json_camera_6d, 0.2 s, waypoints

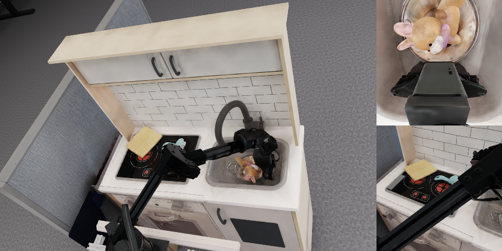R 252 139 1023, 31 63 71, 25 -78 58, 37. Camera 853, -33 -62 -71
{"arm": {"position": [0.252, 0.139, 1.023], "rotation": [-0.917, 0.001, 0.399, 0.251, -0.776, 0.579], "gripper": 0.037}}

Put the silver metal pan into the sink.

{"arm": {"position": [0.254, 0.137, 1.023], "rotation": [-0.908, -0.003, 0.419, 0.260, -0.787, 0.559], "gripper": 0.000}}
